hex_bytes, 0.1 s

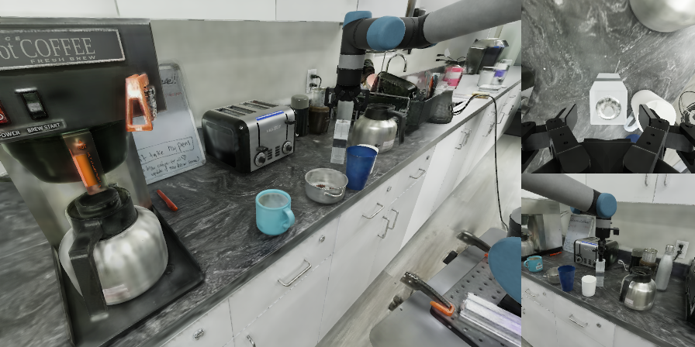R 280 255 845, 0 100 0, 94 0 -34, 70. Camera 425, -1 49 87, 100 2 0

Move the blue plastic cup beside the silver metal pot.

8057FE7B88008008002BE
